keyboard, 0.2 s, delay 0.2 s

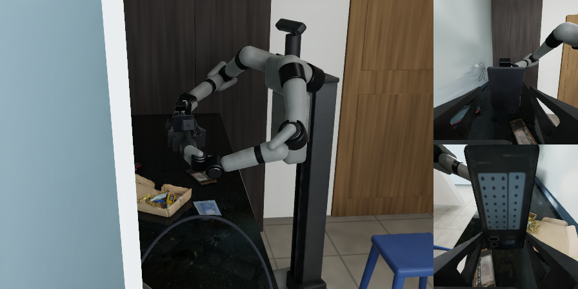R -131 636 1819, 17 34 -92, -98 1 -17, 76. L -118 574 1748, -16 -34 93, 98 0 17, 89. Camera 827, 0 34 94, 100 0 0

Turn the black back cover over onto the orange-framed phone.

R> x4 L> a1 r2 w10
